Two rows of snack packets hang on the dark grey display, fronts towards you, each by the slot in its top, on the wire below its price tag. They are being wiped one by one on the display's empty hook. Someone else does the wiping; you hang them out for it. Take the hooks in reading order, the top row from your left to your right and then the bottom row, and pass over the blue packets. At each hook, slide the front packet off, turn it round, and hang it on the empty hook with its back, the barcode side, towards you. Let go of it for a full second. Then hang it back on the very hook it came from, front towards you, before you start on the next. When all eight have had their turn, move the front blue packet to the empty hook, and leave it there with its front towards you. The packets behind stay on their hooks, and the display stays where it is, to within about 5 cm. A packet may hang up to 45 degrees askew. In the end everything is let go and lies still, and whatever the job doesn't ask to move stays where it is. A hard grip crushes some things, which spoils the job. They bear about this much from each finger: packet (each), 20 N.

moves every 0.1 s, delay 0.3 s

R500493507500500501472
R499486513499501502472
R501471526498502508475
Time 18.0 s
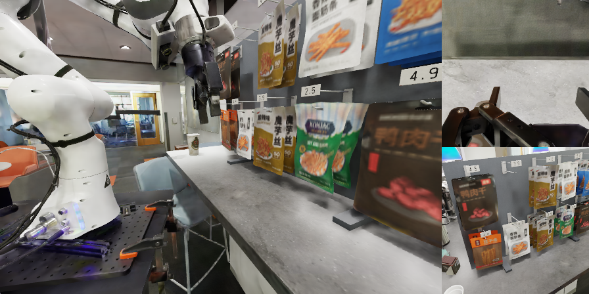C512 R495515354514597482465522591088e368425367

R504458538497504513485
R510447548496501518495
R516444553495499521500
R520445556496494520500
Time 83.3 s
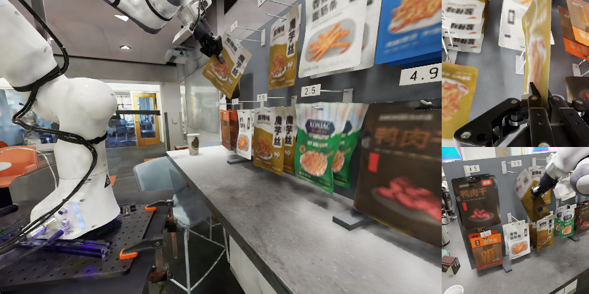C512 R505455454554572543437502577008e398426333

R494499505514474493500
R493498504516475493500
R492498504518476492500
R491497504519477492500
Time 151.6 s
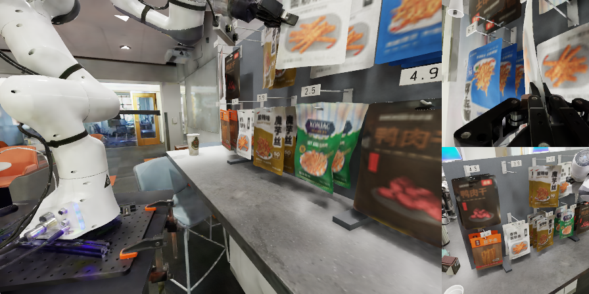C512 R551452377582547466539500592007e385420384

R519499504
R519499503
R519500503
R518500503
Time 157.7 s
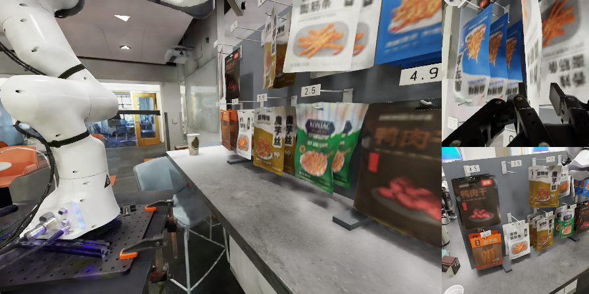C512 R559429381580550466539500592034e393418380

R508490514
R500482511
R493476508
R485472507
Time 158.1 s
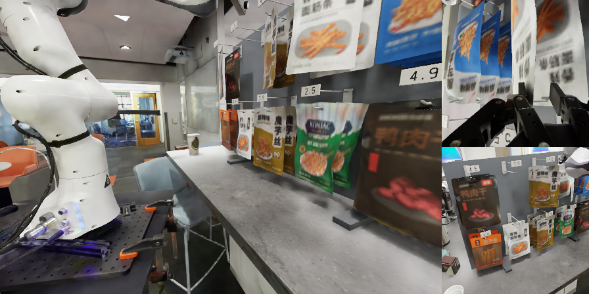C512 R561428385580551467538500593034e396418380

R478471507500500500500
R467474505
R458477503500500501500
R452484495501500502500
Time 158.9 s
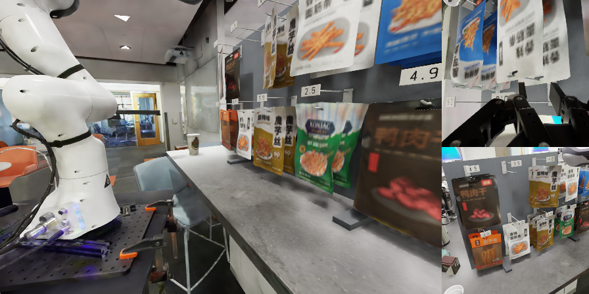C512 R549416389579553468538500593034e389419379

R474475523508500520500
R482468531509498522500
R491469538509496523500
R498472542509493524500
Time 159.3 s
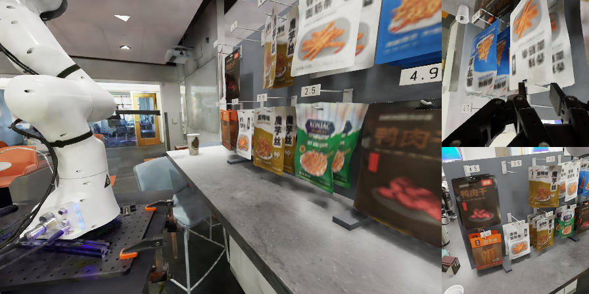C512 R536414389572562470539500592034e383420378

R502477545509490523500
R503480546508488522500
R503485546507485520500
R501489547507482519500
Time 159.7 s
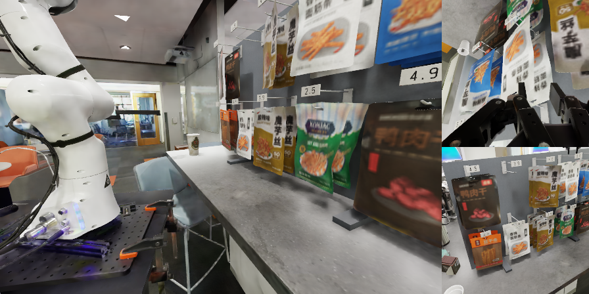C512 R527407401554582480533502594034e397418378

R500495546506480516500
R499500544505478514500
R499506542504477511500
R497510541504476508500
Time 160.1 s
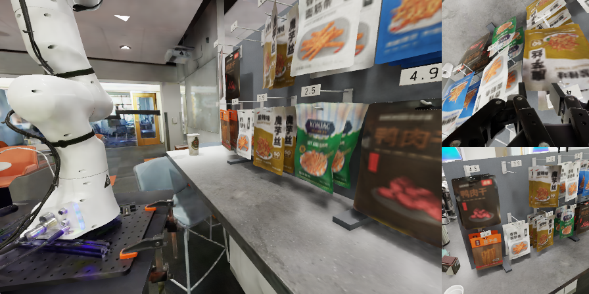C512 R524405414539592490518503598034e415418380

R495515539503476505500
R491518536502476503500
R495512523501484500500
R494517520500485498500
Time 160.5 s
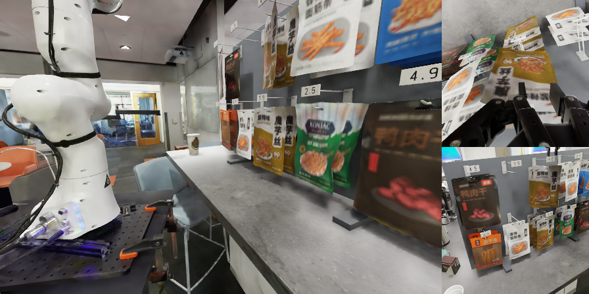C512 R521410429526597503488501599034e427421383

R493522520500483496500
R494519513499488496500
R492524510499487494500
R492528511500486493500
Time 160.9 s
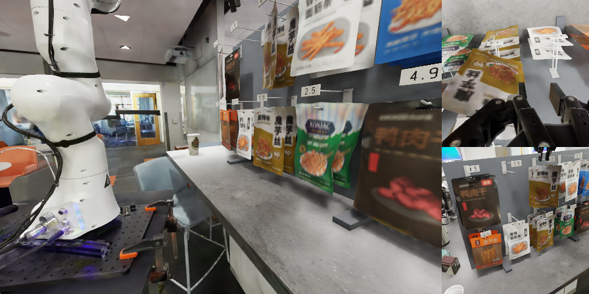C512 R518415440521597511465497594034e425420383

R494525506500489493500
R492530506501489493500
R491533508502487492500
R493530506503489492500
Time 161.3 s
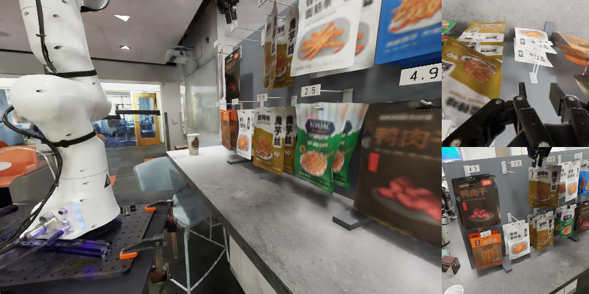C512 R515420447521597515450497586034e417418382

R491534507504489491500
R489536509505488490500
R490534508505489490500
R488537508506490489500
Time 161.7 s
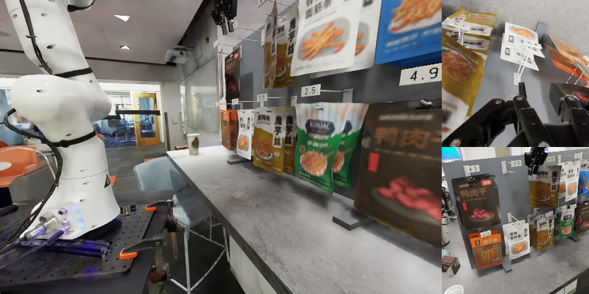C512 R511429454522595523434497575034e406417380

R488538509508490489500
R488537507508491489500
R487539507509492489500
R487540507510492488500
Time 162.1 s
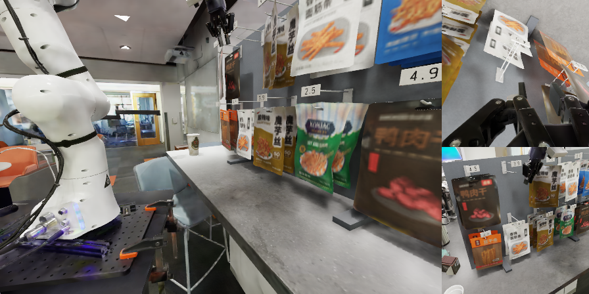C512 R508439461523591533423497564034e396417377

R487540507511493489500
R486541507512494488500
R486542507513495488500
R485541507514496488500
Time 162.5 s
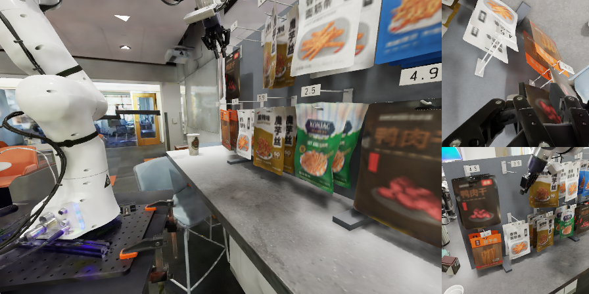C512 R503450468525586545415497553034e388418374

R485542506515498489500
R485542506515500489500
R487540505514501489500e488505478
R489536504513503490500
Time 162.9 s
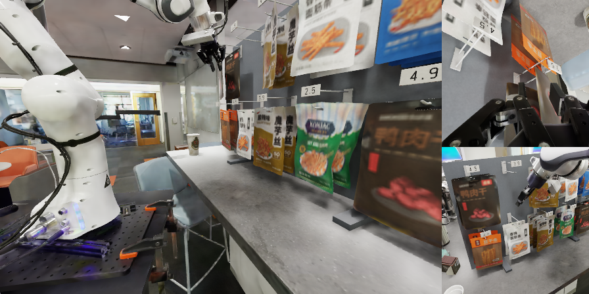C512 R499460474527577558411497546034e383420369

R492530502511505490500
R496524500509506492500
R499519498507505493500
R503515499505505494500
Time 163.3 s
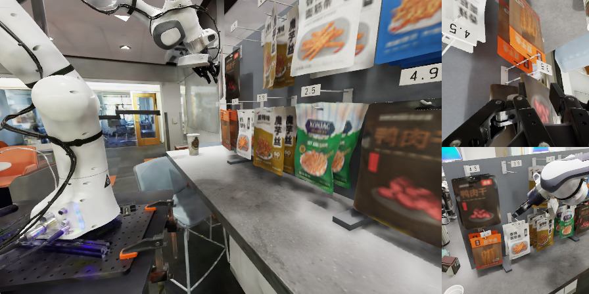C512 R493472480531565570410497543034e381420364

R507513499503505495500
R509511499502505496500
R510510500501505496500
R511509499501504497500
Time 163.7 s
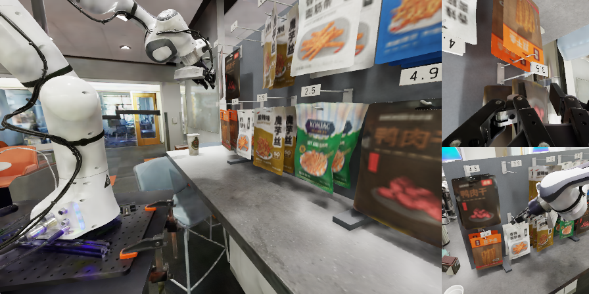C512 R490477482535557574410498545034e384420361

R511508500501504497500
R511506500501504497500
R512502499501504497500
R512500498500504497500
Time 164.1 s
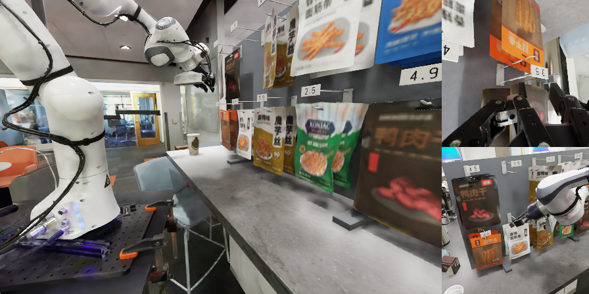C512 R489481484537554575411498546034e388419361

R512498497500504497500
R512497496500504497500
R512497496500504498500
R512497495499504498500
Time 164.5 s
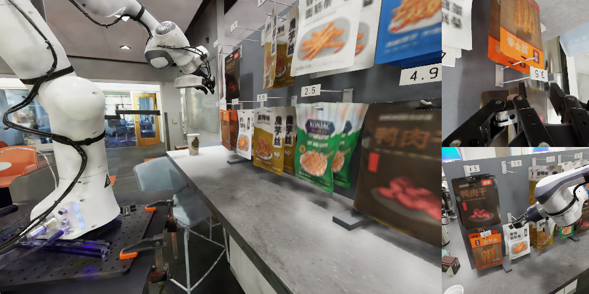C512 R489482485538553576411498546034e390418362

R510498496499503498500
R506500498
R503500499
hold
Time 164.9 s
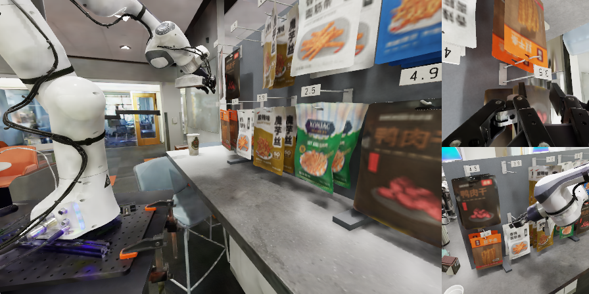C512 R491482484540553575412499548034e391418362

hold
hold
hold
hold
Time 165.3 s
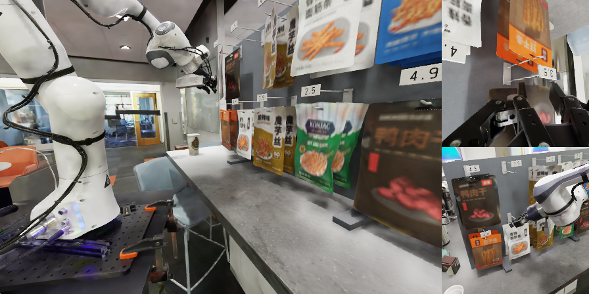C512 R492482484541553574413500549034e392418362

hold
R503505505501501501526
R506511512501500501526
R511519522501500500523
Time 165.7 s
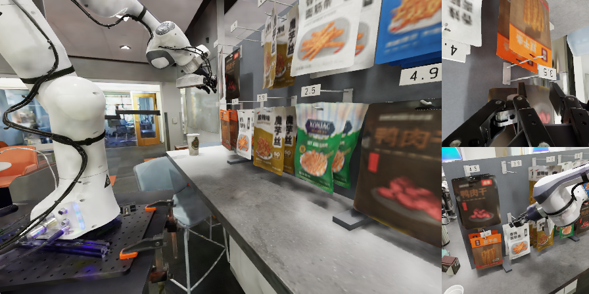C512 R492482484541553574412501548034e392418363

R517526531500499500513
R518523528
R522525531
R525525532
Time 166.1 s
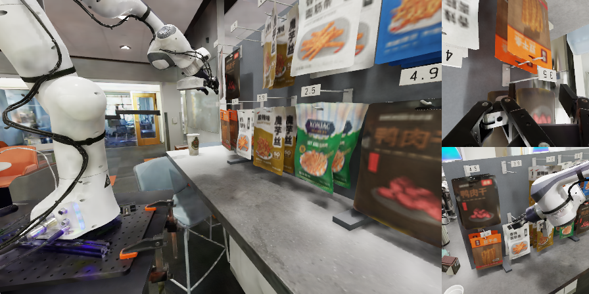C512 R493484486541552575413499549058e395417365

R522520528
R526521528
R529523529501500498500
R525518524
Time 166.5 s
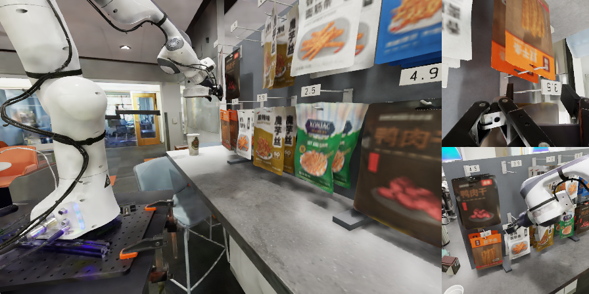C512 R498493495540553575412498548060e405417376

R526519526
R526519527
R524518528502499498500
R522517527502499498500
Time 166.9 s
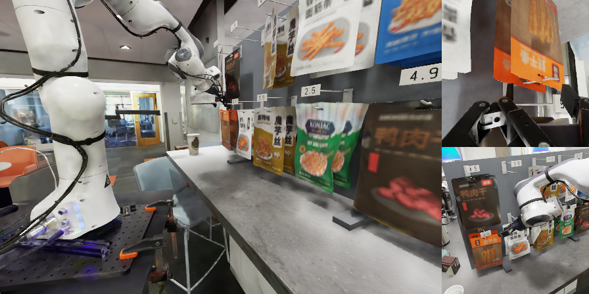C512 R505500501541554574413499549060e413418385

R518514524503499498500
R515509521503499498500
R511506518503499498500
R509503517503499498500
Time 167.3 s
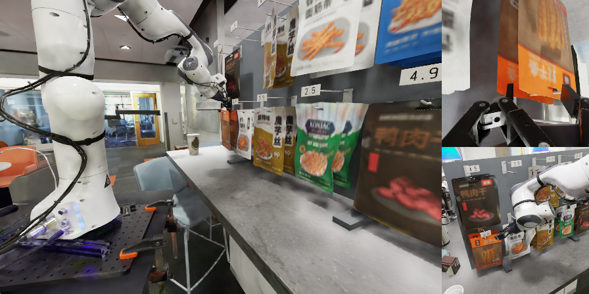C512 R510507507541554574413499549060e420421392

R504500515503497498500
R499499513503495498500
R493497509503492498500
R488496506502489498500
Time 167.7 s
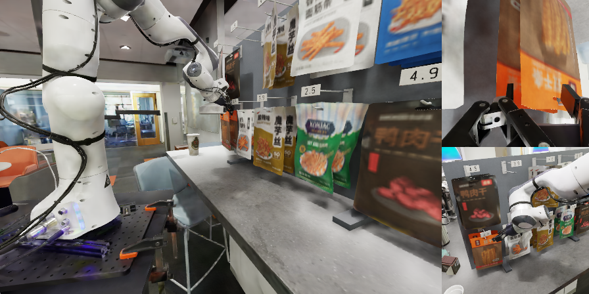C512 R512510510541554574412499548060e424423396

R483497503503487499500
R479499500503487500500
R477502498504487500500
R476503496504487500500
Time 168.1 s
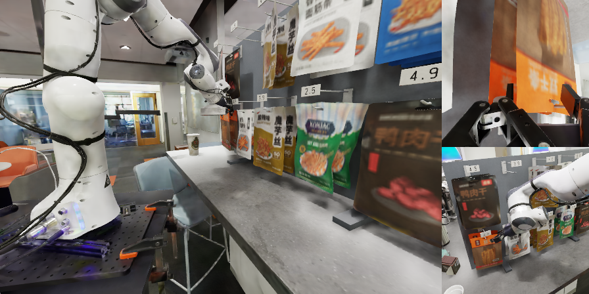C512 R511511513536552577409501542060e425424397

R479507495504489500500
R482512495505491499500
R487517496506493498500
R492522497506495498500
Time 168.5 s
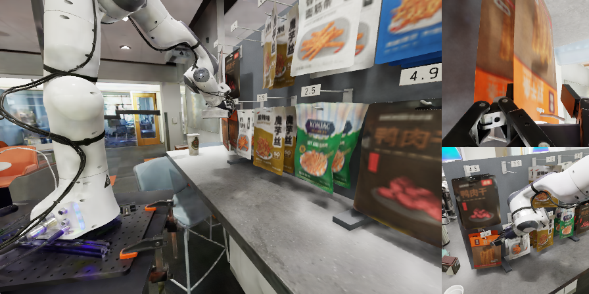C512 R507515514527551581405500532060e425423396

R498526498507496498500
R502527500507498498500
R503520501506499497500
R504515501506499497500
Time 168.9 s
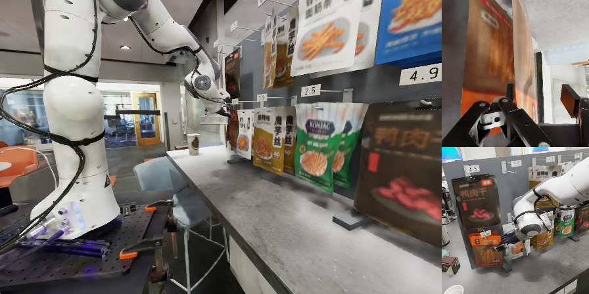C512 R504522513522549584403499525060e426424396

R504510502506499497500
R504506502506500497500
R504503501505500497500
R504502501505500497500
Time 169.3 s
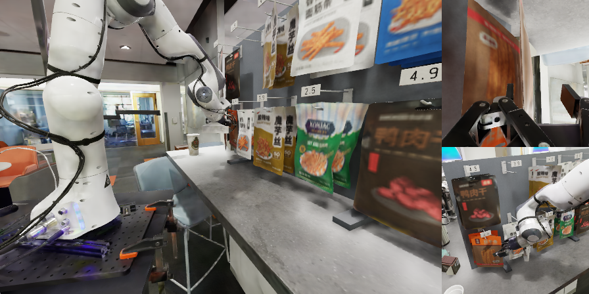C512 R504531513520546586403499524060e431426399

R504501501505500498500
R504501501505500498500
R505501501505501497500
R505501501505501497500
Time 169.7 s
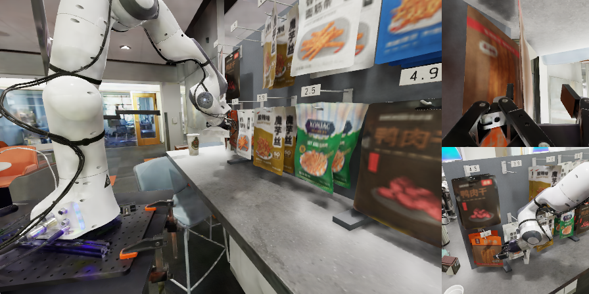C512 R504535513520545587403499523060e433428401

R504498501504501497500
R504495501504500498500
R504492501504500498500
R504491501504500498500
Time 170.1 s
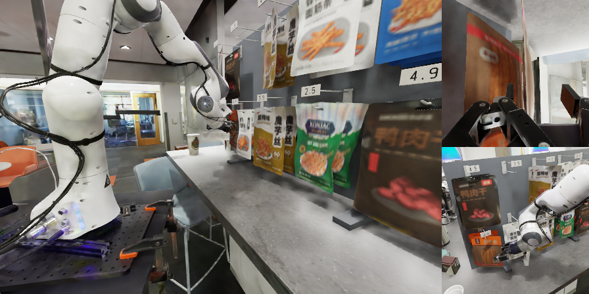C512 R505537513520544587403499523060e434429402

R504491501504500497500
R503491501504500497500
R503492500503501498500
R502495499
